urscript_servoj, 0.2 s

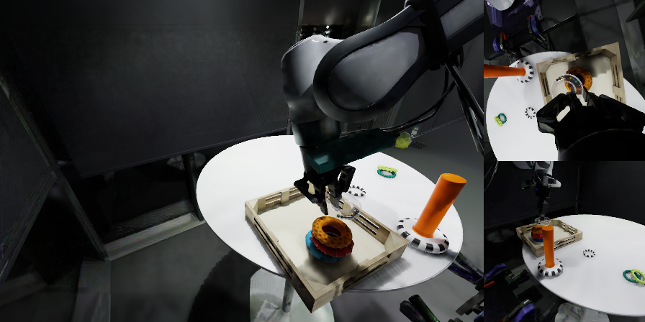R joints 16 23 9 -112 -5 115 48, 486 214 129, -26 -14 -95, 29 93 -22, 23. Camera 285 553 445, 77 -42 -48, -50 -87 -4
servoj([0.2866, 0.3944, 0.1496, -1.9631, -0.0836, 2.0133, 0.8297])
rq_move(188)

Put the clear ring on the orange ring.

servoj([0.3026, 0.4463, 0.1526, -1.8854, -0.0727, 1.9512, 0.8644])
rq_move(255)
